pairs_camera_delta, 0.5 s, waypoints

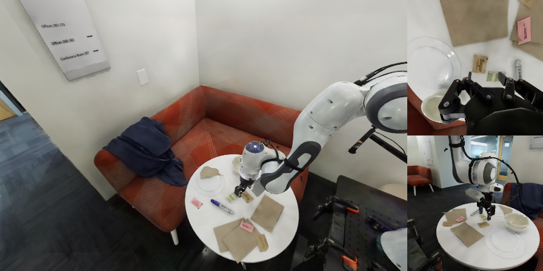R 218 301 880, 4 75 66, -77 45 -45, 77. Camera 867, -4 -75 -66

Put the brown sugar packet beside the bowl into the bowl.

position x=+17 y=+30 z=+22 rotation rx=+0.1 ry=+4.7 rz=+4.3 grip=+1
